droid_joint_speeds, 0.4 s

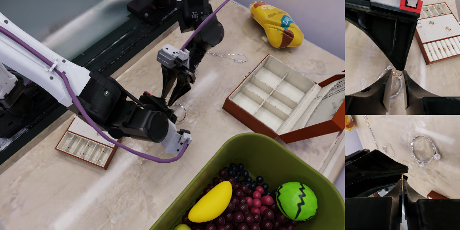R joints 21 109 68 -20 -42 32, 325 -44 93, 10 75 -65, 4 -65 -76, 1. L joints -31 109 54 22 50 26, 322 -24 83, 8 -93 -36, -100 -9 2, 20. Camera 543 -255 622, -30 34 -89, 75 66 0

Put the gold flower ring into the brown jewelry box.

[0.00, 0.00, 0.00, 0.01, 0.01, 0.00, 1.00, -0.01, 0.00, 0.00, 0.00, 0.00, 0.00, 0.84]
